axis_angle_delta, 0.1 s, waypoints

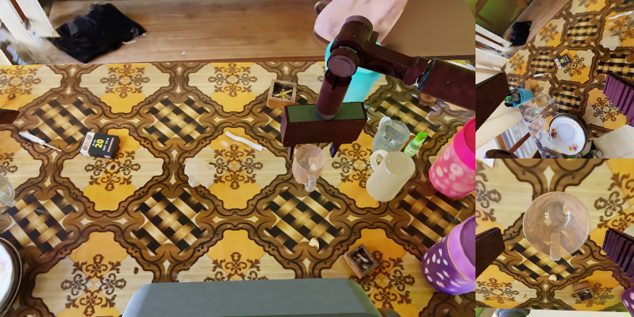R 469 -180 123, 0 1 -100, 4 -100 -1, 92. L 385 371 457, 55 -4 -84, -54 -78 -32, 92. Camera 23 8 898, 49 -2 -87, -3 -100 0

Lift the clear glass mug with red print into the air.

right position: 0.3 -0.4 -2.6; rotation: -0.81 0.55 0.19 0.6
left position: 0.0 -0.1 0.0; rotation: -0.86 0.35 -0.37 0.1
